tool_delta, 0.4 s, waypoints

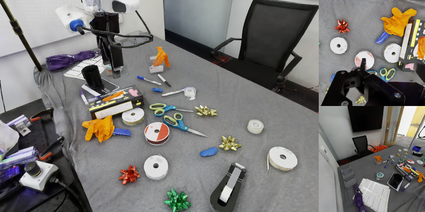R -165 282 490, -11 99 -4, -50 -2 87, 88. Camera 590, -5 66 75, 100 7 0

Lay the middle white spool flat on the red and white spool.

R466397630499492539500
